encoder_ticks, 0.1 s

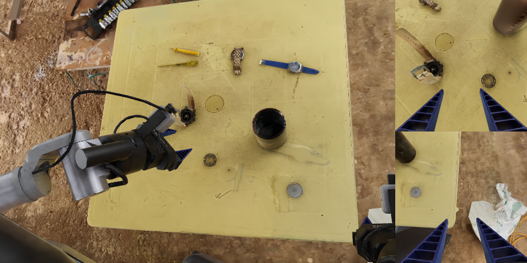R joints 12 -30 -4 -132 -38 80 -102, 288 -269 130, 45 22 -87, 42 -91 -1, 49. L joints 2 49 -35 -123 14 52 64, 304 187 73, 52 -24 -82, -45 -89 -3, 63. Camera 192 -155 858, 17 36 -92, 39 -88 -28
2190,1708,2000,549,1621,2954,889,49,2071,2608,1654,649,2211,2637,2772,63

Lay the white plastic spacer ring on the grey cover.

2191,1708,1999,549,1620,2953,889,50,1952,2654,1573,683,2351,2631,2912,64
